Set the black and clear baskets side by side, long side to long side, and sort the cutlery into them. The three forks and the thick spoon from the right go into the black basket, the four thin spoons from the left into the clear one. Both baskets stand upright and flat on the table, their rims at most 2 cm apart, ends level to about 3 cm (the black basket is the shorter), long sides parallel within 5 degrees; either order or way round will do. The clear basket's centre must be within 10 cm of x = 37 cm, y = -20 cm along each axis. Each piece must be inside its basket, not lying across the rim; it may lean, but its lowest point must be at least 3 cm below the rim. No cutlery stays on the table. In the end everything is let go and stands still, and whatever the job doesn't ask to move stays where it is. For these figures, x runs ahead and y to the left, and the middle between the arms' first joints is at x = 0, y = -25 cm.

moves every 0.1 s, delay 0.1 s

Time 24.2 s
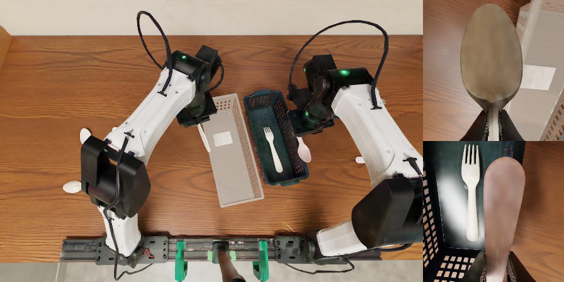C571 R562668314496600497596505526016 L492670321502600499594499534009

L500497500
L500497500
L500497501
L500497501
L500497501
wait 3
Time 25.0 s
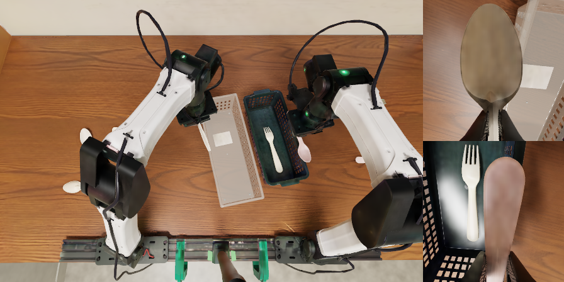C571 R562668314496600497596505526016 L492669321502600500594498534009

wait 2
R489500505500501500490 L512501496501504500491
R477501511500503500490 L525501493501509499492
R468505515499504500490 L534501490500511499492
R468511515498506500490 L536502491500511499492
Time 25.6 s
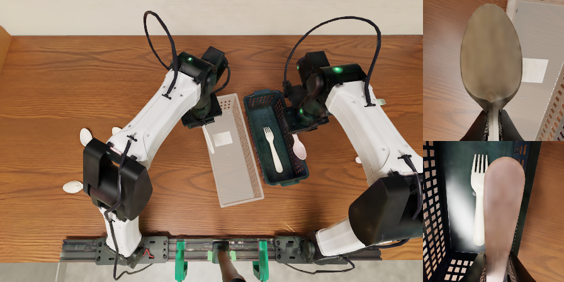C571 R556667317496600498596505527016 L499667319503600502596496527009

R473520512498507500490 L535511492498507500492
R478527511499507500490 L534522491496504502491
R486534508500506500490 L529537492495500503492
R493539502499505500490 L524545493495498503492
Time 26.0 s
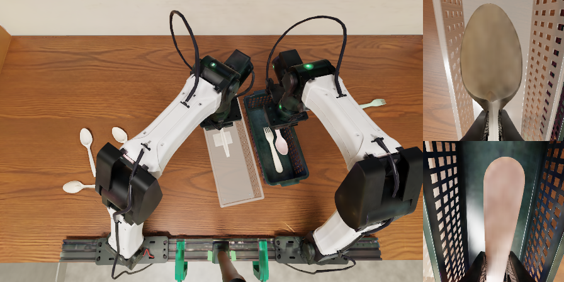C571 R547674322495600500597505523016 L511667316505600504598494517009

R500545494496504499490 L514551495495497503492
R502549490495502499490 L503559493493497505492
R503547490495501499490 L496564492492497506492
R503544489495501499490 L494565492493497506492
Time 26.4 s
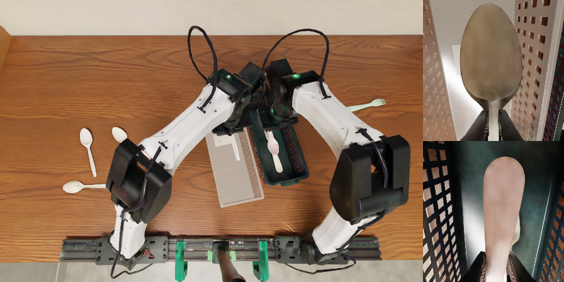C571 R546686323495600500598505521016 L516676317507600506598492518009

R503534489496501499490 L493562491493498505492
R503526489496501499490 L492559490493498506492
R503516489496500499517 L492550490493498506492
R503510491497500499517 L492542490493498505492
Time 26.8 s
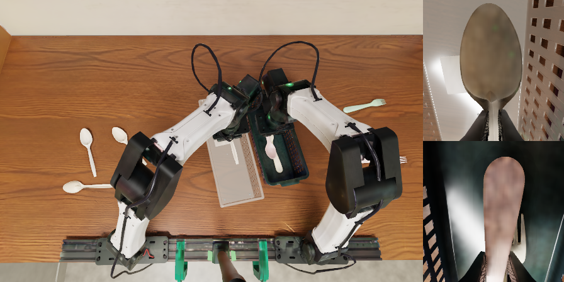C571 R546692323495600499598505520018 L516688317507600505598492519009

R503494491497500499514 L492532490494498505517
R503479491497500499500 L492527490494498505517
R501465496 L492525491494498505513
R498466506504500501500 L492525491494499505500
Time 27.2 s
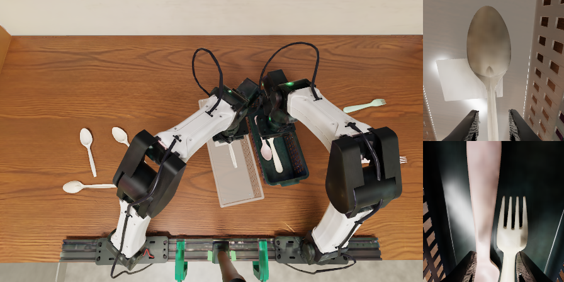C571 R547689319497600492598504520032 L516689317507600505598493519025

R505453506506504501500 L493503491494499505500
R513441501504508501500 L493480491494499505500
R521446501506512501505 L494467497497498502500
R527459504508516501505 L496463504
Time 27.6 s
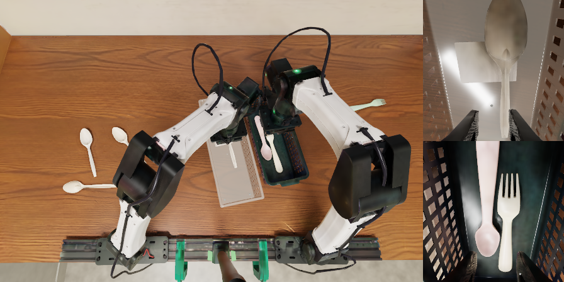C571 R549675319497600493599504516034 L514683314502600500598498519025

R531474499505517500500 L492464502500497500500
R536484495502519500500 L481467503501495500506
R539488494503521499500 L472472505502493499506
R532491494503517499500 L473483505501493500500
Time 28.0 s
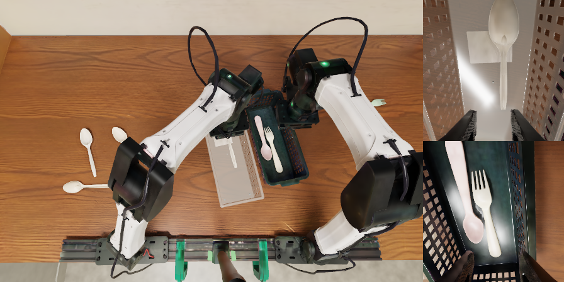C571 R559669320496600497600504497036 L511671314503600501598497521030

R533495489501518499506 L467493503499492501505
R538500486500521499506 L462504500497492502505
R546502484499524499500 L455510498496491503507
R547502484500525499500 L452509497497491503505
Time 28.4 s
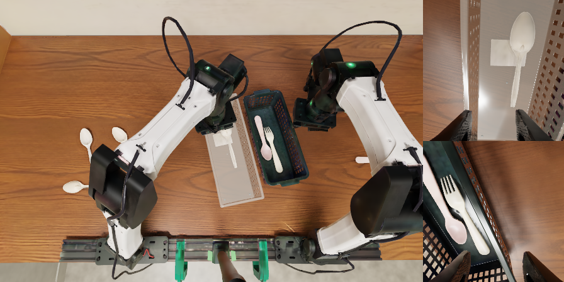C571 R571668317495600498597504477041 L500667315503600501595497530037

R545503486501525498500 L453510498498492503505
R545505486501525498500 L454511498498493502500
R545507485500525498500 L454515498497493502500
R545508485500525498500 L454517497497493502500
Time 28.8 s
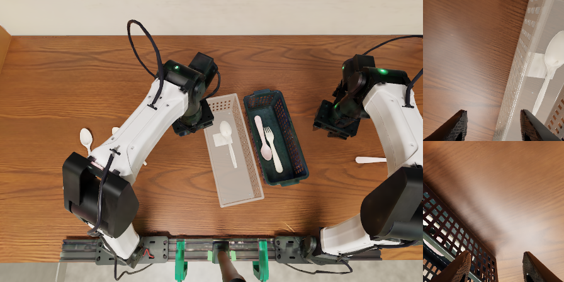C571 R585670314495600499588503452041 L486667315503600502592497539042

R545508485500525498500 L455518496497493502500
R545508484500525498500 L455518496497493502500
R545509484499525498500 L456518496497494502500
R545511484498525498500 L455519495497494502500
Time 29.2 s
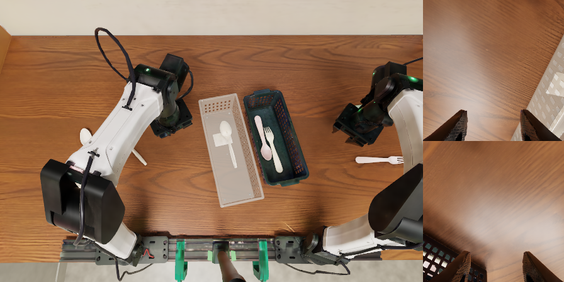C571 R599671311496600501572504431041 L473670315502600502588497548042

R544513484498525498500 L455519495496494502500
R545516485497525498500 L455519494496494502500
R545517485496525499500 L456519495497494502500
R546516486496525499500 L456519494497494502500
